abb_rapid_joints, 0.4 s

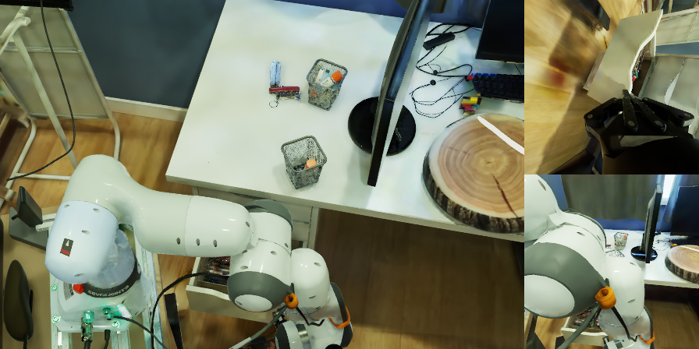R joints -20 87 -2 -91 65 126 -96, 370 -1 -249, -7 78 -62, -19 60 77, 0. Camera 183 -659 1476, 12 55 -83, 98 -21 0
MoveAbsJ [-19.5,87.1,-1.7,-91.2,64.9,125.8,-95.9], vmax, fine, tool0;
g_MoveTo 0.0;

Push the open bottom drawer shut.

MoveAbsJ [-19.8,92.5,-1.8,-86.2,65.4,125.7,-93.4], vmax, fine, tool0;
